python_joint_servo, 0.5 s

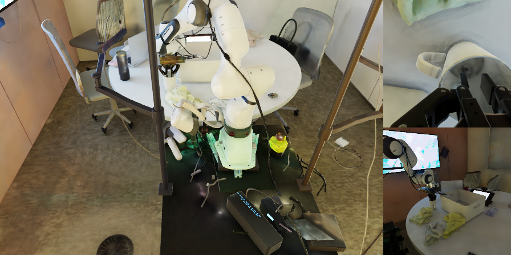R joints 21 42 10 -97 -10 140 25, 589 335 61, 1 0 -100, -18 98 0, 24. Camera -951 201 955, 76 0 -64, 0 -100 0
arm.servo_j([0.361, 0.728, 0.172, -1.694, -0.177, 2.438, 0.436])
arm.gripper.move(0.024)

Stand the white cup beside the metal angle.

arm.servo_j([0.358, 0.722, 0.176, -1.697, -0.172, 2.425, 0.432])
arm.gripper.move(0.025)
